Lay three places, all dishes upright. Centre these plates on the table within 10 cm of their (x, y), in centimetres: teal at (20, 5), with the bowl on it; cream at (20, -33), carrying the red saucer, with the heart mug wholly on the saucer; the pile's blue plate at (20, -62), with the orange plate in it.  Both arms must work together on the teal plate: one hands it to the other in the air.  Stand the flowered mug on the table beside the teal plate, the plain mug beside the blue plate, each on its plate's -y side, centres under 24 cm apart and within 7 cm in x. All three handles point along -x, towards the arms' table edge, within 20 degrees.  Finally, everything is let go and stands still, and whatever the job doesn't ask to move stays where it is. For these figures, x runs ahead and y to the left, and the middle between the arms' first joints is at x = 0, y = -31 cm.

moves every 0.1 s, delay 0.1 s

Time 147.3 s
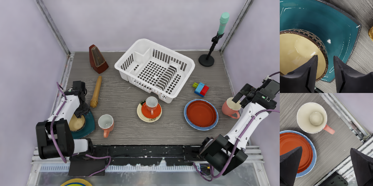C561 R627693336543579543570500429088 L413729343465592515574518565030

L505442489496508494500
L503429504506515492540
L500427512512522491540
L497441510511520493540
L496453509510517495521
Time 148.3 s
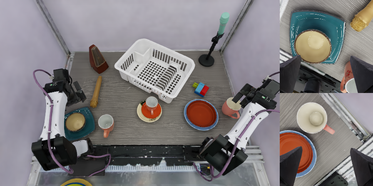C561 R627693336543579543570500429088 L409701347473591531584506554088

L501489502503502499500
L501489502503502499500
L501490502503502499500
L501491502503502499500
L502494501
L502497500
hold
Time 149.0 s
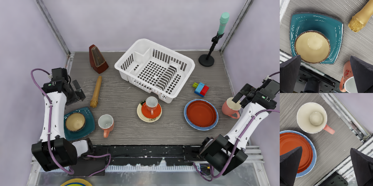C561 R627693336543579543570500429088 L409699348474590534584504554088

hold
hold
hold
hold
hold
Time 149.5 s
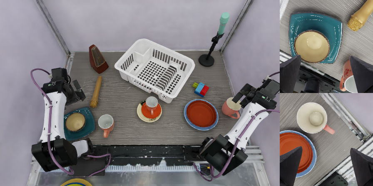C561 R627693336543579543570500429088 L410698348475590534585504553088

hold
hold
hold
hold
hold
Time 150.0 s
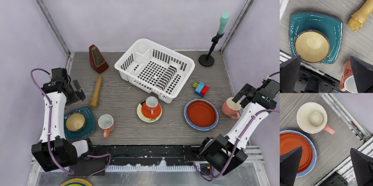C561 R627693336543579543570500429088 L410698348475590534585504553088

hold
hold
hold
hold
hold
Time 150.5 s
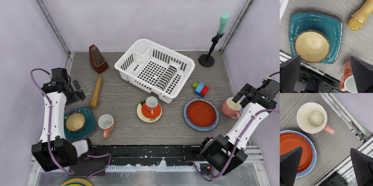C561 R627693336543579543570500429088 L410698348475590534585504553088

done
